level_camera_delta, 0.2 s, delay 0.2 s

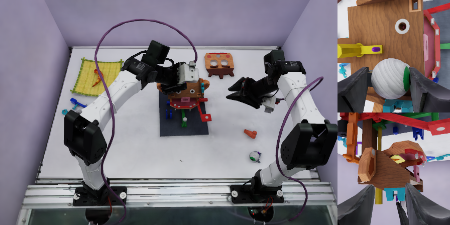R 251 751 505, -47 87 16, -31 1 -95, 33. L 49 724 528, 73 64 24, 1 34 -94, 43. Camera 954, 1 87 49, 100 -1 0

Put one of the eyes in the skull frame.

R500500500500500500501 L501506501501501500457
